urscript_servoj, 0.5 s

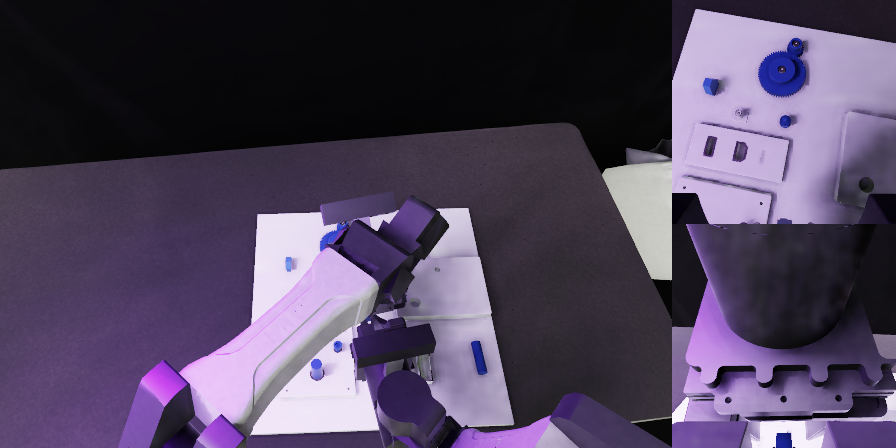R joints 42 95 21 68 37 4, 342 -71 88, 99 10 -9, 10 -99 -1, 9. L joints -46 125 114 -59 -24 -49, 359 -69 103, 52 6 -86, 11 -99 0, 35. Camera 14 7 814, 57 -6 -82, -11 -99 0
servoj([0.7364, 1.6531, 0.3598, 1.1890, 0.6383, 0.0648]) # right
rq_move(224) # right
servoj([-0.8092, 2.1776, 1.9950, -1.0350, -0.4193, -0.8478]) # left
rq_move(133) # left

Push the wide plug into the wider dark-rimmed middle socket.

rq_move(255) # right
servoj([-0.7997, 2.1779, 1.9595, -0.9920, -0.4055, -0.8291]) # left
rq_move(134) # left
